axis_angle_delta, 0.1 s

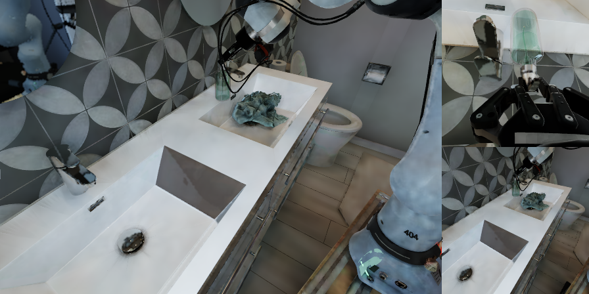R 775 -127 301, 65 26 -72, -37 93 1, 35. Camera 63 500 647, 57 -50 -65, -65 -76 0

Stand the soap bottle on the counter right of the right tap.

position: 0.8 -0.1 0.1; rotation: -0.08 -0.85 -0.51 1.2; gripper: 0.0
